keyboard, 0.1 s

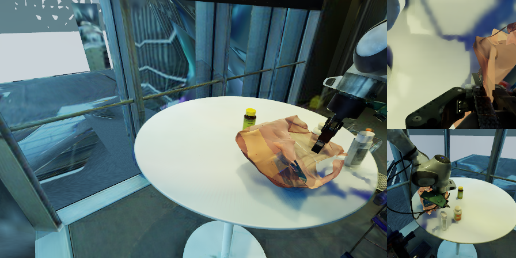R 365 329 463, -32 95 -6, -62 -26 -74, 7. Camera 404, -1 48 88, 100 2 0

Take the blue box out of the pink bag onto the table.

> a1 r1 l1 x7
